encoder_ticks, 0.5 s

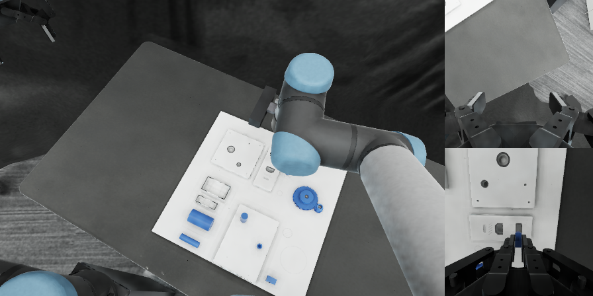R joints -167 -69 108 -129 -90 -77, 512 7 81, 0 0 -100, 100 0 0, 9. L joints -167 -104 100 -86 -90 133, 351 469 363, -1 0 -100, -87 50 1, 85. Camera 154 -10 766, 39 19 -90, 44 -90 0
146,1258,3276,583,1027,1169,9,150,870,3189,1064,1024,3561,85

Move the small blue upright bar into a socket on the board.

147,1284,3291,542,1027,1169,0,150,870,3189,1064,1024,3561,85
